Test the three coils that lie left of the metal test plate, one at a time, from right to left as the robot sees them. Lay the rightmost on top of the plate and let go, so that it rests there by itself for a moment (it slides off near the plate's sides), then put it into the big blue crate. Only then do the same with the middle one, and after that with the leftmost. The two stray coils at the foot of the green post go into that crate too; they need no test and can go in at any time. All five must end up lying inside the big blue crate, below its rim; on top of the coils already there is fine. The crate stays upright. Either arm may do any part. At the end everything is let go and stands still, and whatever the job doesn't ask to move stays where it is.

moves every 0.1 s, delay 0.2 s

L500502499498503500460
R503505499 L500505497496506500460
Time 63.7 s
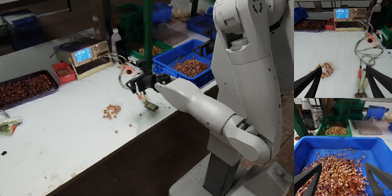C539 R579674589440539570575496566089e679660466 L484674500436539566573502569090e596659388

R504505499 L501511495491513500460
R502504500 L500513494489516500474
R502503500 L497510493491512501490
L496512492489516502500
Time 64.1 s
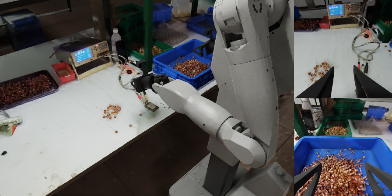C539 R579674589440539570575496566089e679660466 L485678499448547571583508555030e586658380

L500517493485523500500
L500522491481529501500e417480457
L497524488478532502500e403472457
L497527487476536502500e392465461
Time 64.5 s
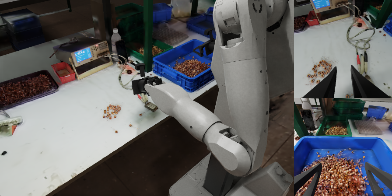C539 R579674589440539570575496566089e679660466 L486683498462555574592513538029e572655372

L499531486473540501500e382458466
L498534482470543501500e373450473
L496536480468547502500e366444482
L495538477465550502500e363440492
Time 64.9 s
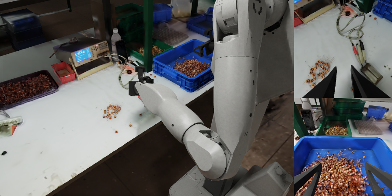C539 R579674589440539570575496566089e679660466 L487688497481566573598517511029e552650364

L493539473463552503500e364438503
L491539470463551503500e373440512
L488537468463550504500e384445519
L485534467466546504500e399451525
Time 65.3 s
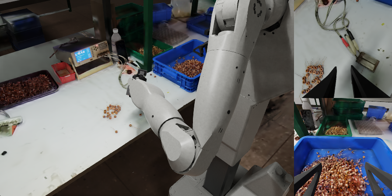C539 R579674589440539570575496566089e679660466 L491696497503578562596515477029e530643364

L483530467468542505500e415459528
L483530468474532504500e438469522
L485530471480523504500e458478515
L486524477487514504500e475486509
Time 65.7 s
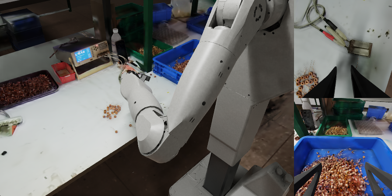C539 R579674589440539570575496566089e679660466 L492705492520591537581506441029e510635368

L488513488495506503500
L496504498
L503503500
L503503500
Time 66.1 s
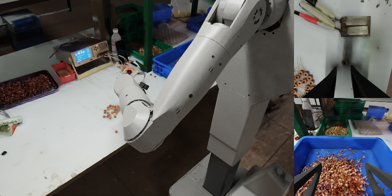C539 R579674589440539570575496566089e679660466 L488710487520594528575503434029e504631371

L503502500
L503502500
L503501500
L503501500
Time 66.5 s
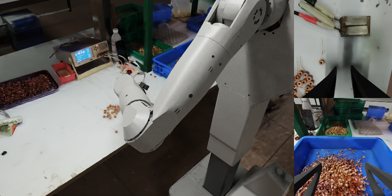C539 R579674589440539570575496566089e679660466 L488710487520594528575503434029e504631371

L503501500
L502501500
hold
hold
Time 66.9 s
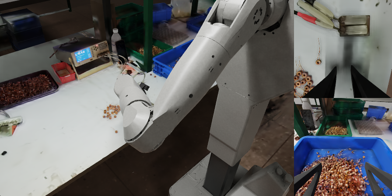C539 R579674589440539570575496566089e679660466 L489710487520594527575503434029e504631371

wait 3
L496494504
L492488508
L480488519
L469490529
L466494532
L473497528
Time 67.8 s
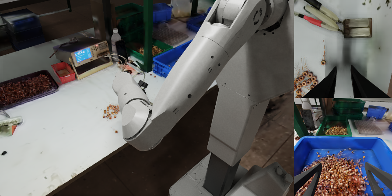C539 R579674589440539570575496566089e679660466 L481708494520594527575503434029e502633377

L485503518
L493507509
L500510502
L503509500
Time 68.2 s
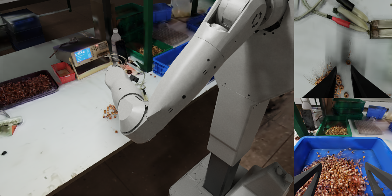C539 R579674589440539570575496566089e679660466 L475709500519594528575504434029e500636384

L502505499
L502504499
L501503499
L501502499
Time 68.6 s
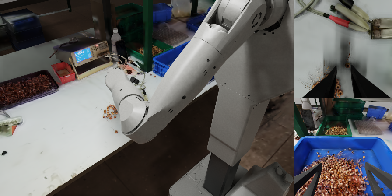C539 R579674589440539570575496566089e679660466 L476710500520594528575504434029e501637385

hold
hold
L501506498
L502510498
L504511497
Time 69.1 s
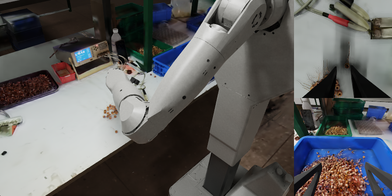C539 R579674589440539570575496566089e679660466 L476712500520594528575504434029e501638384

L505509498
L503507499
L502507499
L502504499499500500472
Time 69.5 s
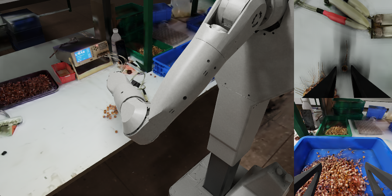C539 R579674589440539570575496566089e679660466 L477715499520594528575504434029e502638384

L502502500499500500472
L500500501500500500485
L500500501500500500490
L500500500500500500490
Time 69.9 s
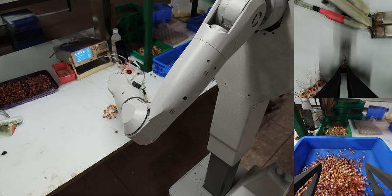C539 R579674589440539570575496566089e679660466 L478716499520594528575504434011e502639384

L499500500500499500490
L500500500
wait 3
L501491500
L503483500
L509471501
L511464499
L524469500
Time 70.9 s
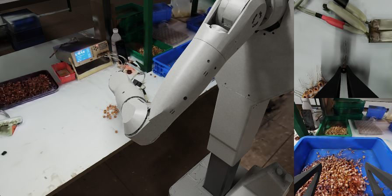C539 R579674589440539570575496566089e679660466 L481709500520594528575504434011e502637383

L535478502
L541488503
L542495503
L539499504
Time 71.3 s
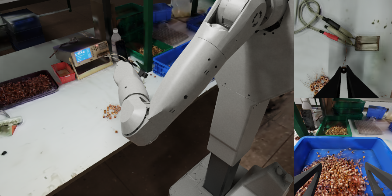C539 R579674589440539570575496566089e679660466 L491700501519594528575504434011e502636381

L536500504500499499490
L526506502
L518512500
L509517497
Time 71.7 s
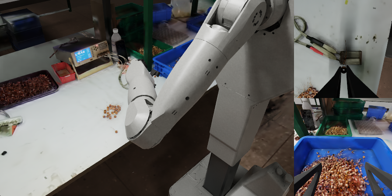C539 R579674589440539570575496566089e679660466 L505700502521594528576503435011e505639380

L506518496
L503514497e512508499
L503510498e511507499
L504507499
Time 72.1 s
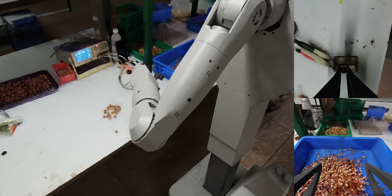C539 R579674589440539570575496566089e679660466 L507707501519594528576503435011e508641380

L503505499
L501503499
hold
hold
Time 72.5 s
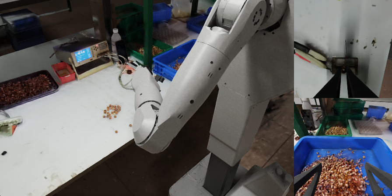C539 R579674589440539570575496566089e679660466 L508709501520594528576503435011e511643380

hold
L501505498
L500509496
L501511496
L502510498
L502505500500500500517
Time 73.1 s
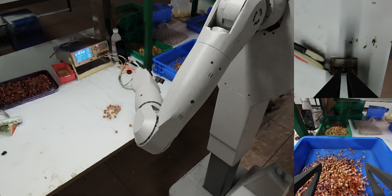C539 R579674589440539570575496566089e679660466 L508711500520594527576503435011e511643379

L501502500500500500517
L500500500500500501515
hold
hold
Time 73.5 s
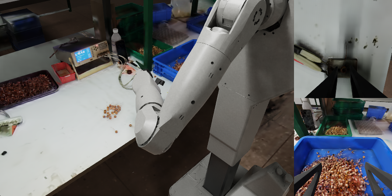C539 R579674589440539570575496566089e679660466 L509712500520594527576503435026e512643379

hold
hold
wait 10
L500500500500500500474
L500500500500500500474
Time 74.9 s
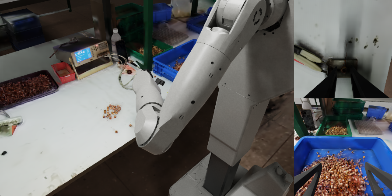C539 R579674589440539570575496566089e679660466 L509713500520594528576503435027e512643379

L500500500500500500487
L499500500500500500490
L500500500500500500490
L500500500500500500490
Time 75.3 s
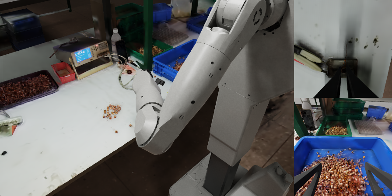C539 R579674589440539570575496566089e679660466 L509713500520594528576503435011e512643379

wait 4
L500490500501501499490
L500480500
L501465502502501498490
L499456504502501497490
L507459522502501497490
L514466540503502497490
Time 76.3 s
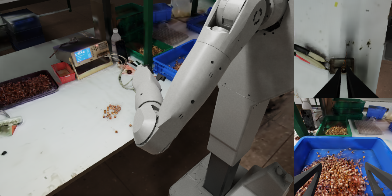C539 R579674589440539570575496566089e679660466 L510702501523593529575502434011e510642381

L521473560505502496490
L525479566505502495490
L524484569505502496490e512529564
L524484569505502496490e515526565
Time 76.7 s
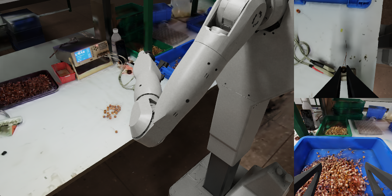C539 R579674589440539570575496566089e679660466 L518692518529591531573501432011e509647393

L527485571504501496490e516522568
L531485573504502495490e516518571
L530485575505502495490e518514573
L529488575504502496490e519509572
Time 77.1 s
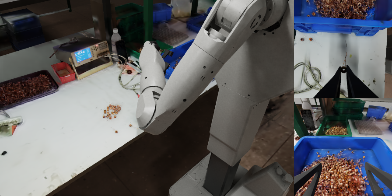C539 R579674589440539570575496566089e679660466 L527689542533588535572500430011e514655416

L530498573501502499490e520504574
L530504573499503502490e521499576
L529513572498503503490e524496575
L527518571497502504490e528492574
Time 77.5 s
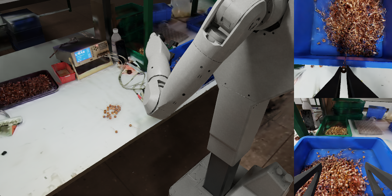C539 R579674589440539570575496566089e679660466 L536690566535587535570501429011e520657440

L524524564497502504490e529490566
L523527559498502504490e530488561
L520524547e527489549
L517519536499501501490
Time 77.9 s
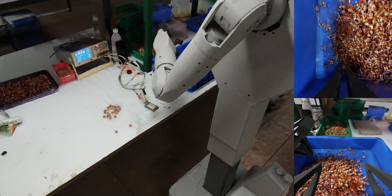C539 R579674589440539570575496566089e679660466 L543699588531590530569501428011e529655462

L513515520
L508514511
L504511504
L503509502
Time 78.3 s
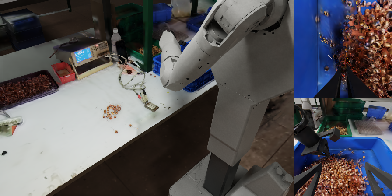C539 R579674589440539570575496566089e679660466 L549706598530591530568502427011e536653473

L503505501
L504502502
L503501501500500499519
L502500501500500499519
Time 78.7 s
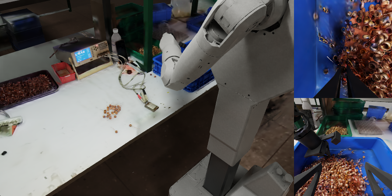C539 R579674589440539570575496566089e679660466 L549709598529591529568501427011e537653474

L501500501500500500516
hold
hold
hold
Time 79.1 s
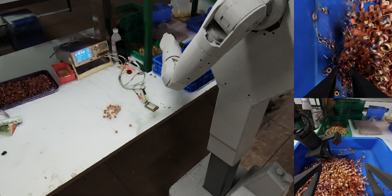C539 R579674589440539570575496566089e679660466 L549709598530591529568501427028e538653474

hold
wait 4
L497493494501500499500
L494486487
L485474474501500498500
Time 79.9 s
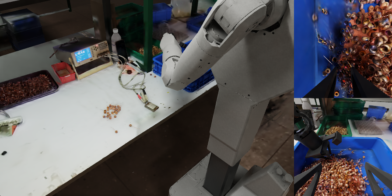C539 R579674589440539570575496566089e679660466 L550707598530590530568502426028e536653471

L475469463501498497500
L468465455502497497500
L468466450502498498500
L470474444501499497500
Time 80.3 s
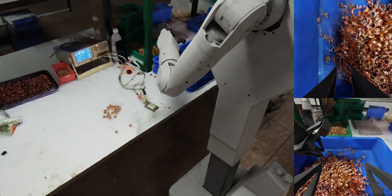C539 R579674589440539570575496566089e679660466 L544695588533588534569502427028e530656461

L468480441501499497500e484508444
L466492437501499497500e490508440
L467503436501499498500
L470510434498502499500
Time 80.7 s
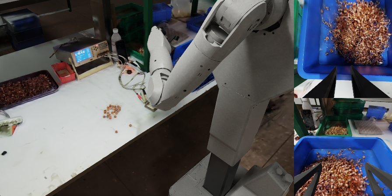C539 R579674589440539570575496566089e679660466 L529683564536585538570502429028e521658438

L468511435497504502500
L464510437497505504500
L463509438497505504500
L464511437497505504500
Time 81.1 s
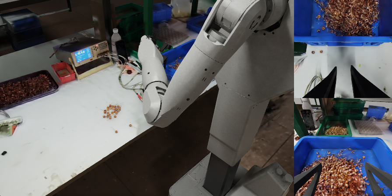C539 R579674589440539570575496566089e679660466 L517687541536587534566502425028e515656416

L465512436497505503500
L467513435496506503500
L467512436496505504500
L466510437496505504500
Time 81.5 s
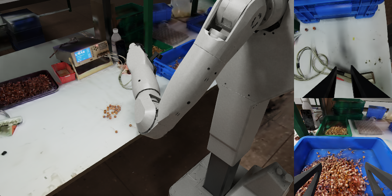C539 R579674589440539570575496566089e679660466 L505689521535589531561503421028e510650399

L467511436496506503500e484465449
L467512436496506503500e485462451
L463510435497505504500
L465511437497504504500
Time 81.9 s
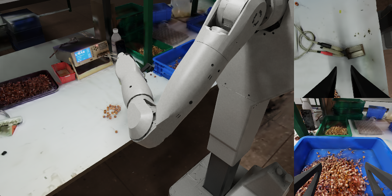C539 R579674589440539570575496566089e679660466 L493693499534591525554503416028e505639381

L472514441496505503500
L481518451496504502500
L487519460497503502500
L497523473498503501500
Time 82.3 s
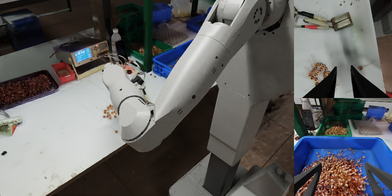C539 R579674589440539570575496566089e679660466 L479697477530593521549504413028e502627367

L503527481498503501500
L505525488
L506521492
L506515494
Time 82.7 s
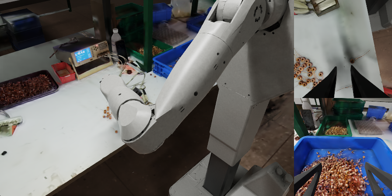C539 R579674589440539570575496566089e679660466 L479707469528594518546504411028e504624363

L504510496
L502506498
L501505498
L502503498
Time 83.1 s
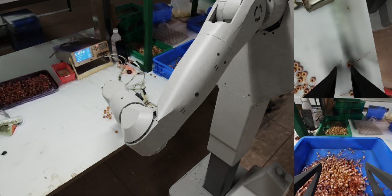C539 R579674589440539570575496566089e679660466 L480710468529594518546503411028e505625363

L502502499
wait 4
L503505497
L504510495
L505511494
